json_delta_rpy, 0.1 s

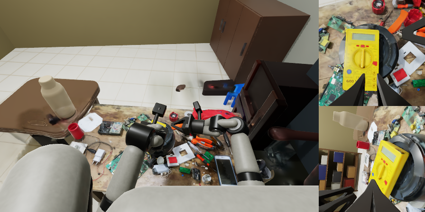R 478 3 203, 38 85 -36, 13 -44 -89, 0. L 433 77 212, 60 -14 -79, -33 -94 -8, 15. Base. Camera 66 59 746, 69 1 -72, 0 -100 -1

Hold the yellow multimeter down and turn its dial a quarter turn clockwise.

{"base": {"forward": 0.3, "left": 0.1, "turn_left": 0.0}}
